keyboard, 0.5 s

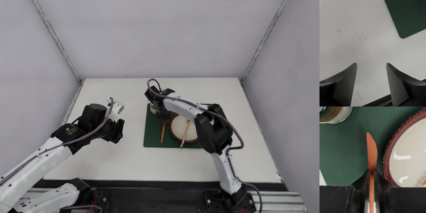R 10 738 489, 10 91 40, 99 -5 -14, 9. L -208 634 361, 30 72 63, 90 1 -44, 50. Camera 796, -2 78 62, 100 2 0

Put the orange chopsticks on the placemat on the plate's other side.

R> a7 f38 w2 q3 x9
